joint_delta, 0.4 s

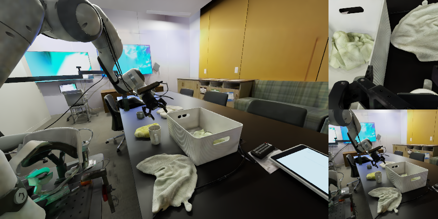R joints 29 37 19 -95 -55 94 -19, 538 282 199, 27 -72 -64, -95 -11 -28, 89. Camera 309 -341 445, 36 88 -30, 92 -39 -5

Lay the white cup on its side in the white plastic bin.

R569533507458403482430501
